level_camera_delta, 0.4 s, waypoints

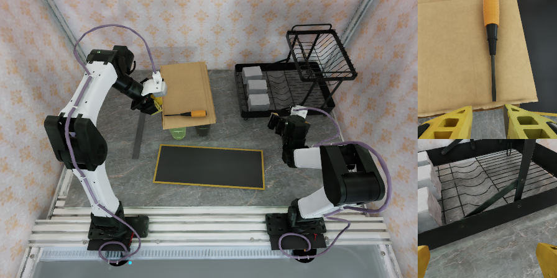R 316 759 523, 21 41 89, 96 9 -27, 96. L -174 642 498, 60 80 1, 2 0 -100, 29. Camera 854, 0 87 49, 100 0 0

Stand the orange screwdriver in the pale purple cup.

R500500500 L508490492498502495499
